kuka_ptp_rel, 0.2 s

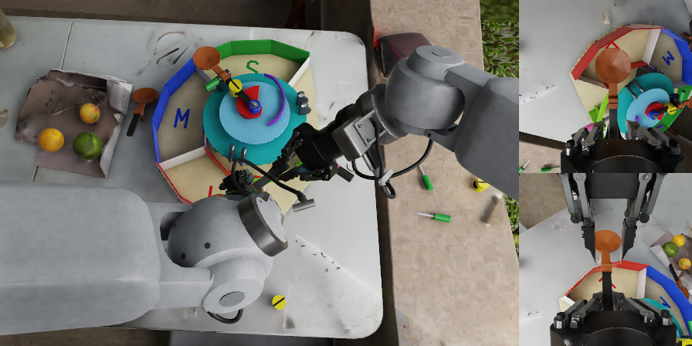R joints -100 -47 67 108 53 19 -49, 390 -40 212, -8 60 -80, 71 59 38, 14. L joints 87 69 -95 -130 14 -35 47, 353 -16 247, 52 -9 -85, 71 59 38, 32. Camera 122 -27 896, 37 1 -93, 4 -100 0

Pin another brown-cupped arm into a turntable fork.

R: GRIP(0.0)
L: PTP_REL {A1 1.64, A2 0.72, A3 0.77, A4 0.09, A5 1.48, A6 1.14, A7 0.00}
L: GRIP(26.2)
